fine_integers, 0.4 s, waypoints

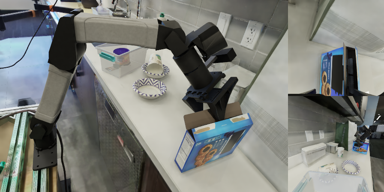R 453 -234 139, 58 -37 -73, 4 -88 47, 74. Camera 111 -522 463, 35 75 -56, 92 -37 9
45348,-23389,13894,25519,2565,7947,7400

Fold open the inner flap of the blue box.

44954,-24950,15255,25771,2476,7757,7400
